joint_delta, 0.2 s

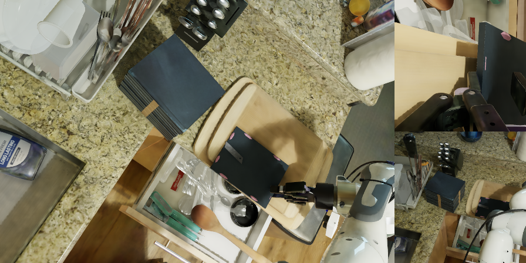R joints -34 54 -29 -71 51 72 -50, 466 -367 67, 7 78 -62, 30 58 76, 34. Camera 425 240 1000, 19 -35 -92, 3 -93 36

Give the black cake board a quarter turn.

R594432437401421577550502
